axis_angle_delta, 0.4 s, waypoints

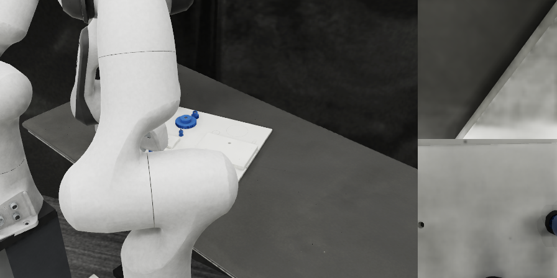R 310 179 41, -2 -1 -100, 27 -96 0, 37. L 497 322 20, -36 -38 -85, 73 -68 0, 0. Camera -382 -705 840, 62 55 -57, 66 -75 0

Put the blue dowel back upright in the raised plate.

right position: 0.2 0.1 -0.4; rotation: 0.19 -0.72 0.67 1.5; gripper: 3.7
left position: 0.0 0.0 0.0; rotation: -0.64 -0.59 -0.49 0.2
